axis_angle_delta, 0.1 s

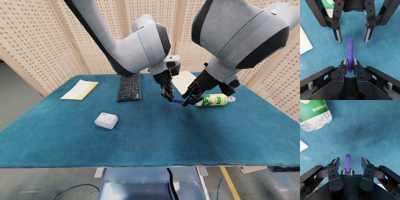R 456 -137 77, 9 43 -90, -98 22 1, 51. L 478 -72 68, -10 -41 -91, -97 24 0, 13. Camera 124 -1 371, 73 8 -67, 8 -100 -2

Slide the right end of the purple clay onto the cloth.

right position: 0.4 0.4 -0.9; rotation: -0.55 -0.05 -0.83 1.8; gripper: 5.1
left position: -0.3 -0.1 0.2; rotation: -0.27 0.86 0.44 0.3; gripper: 0.0
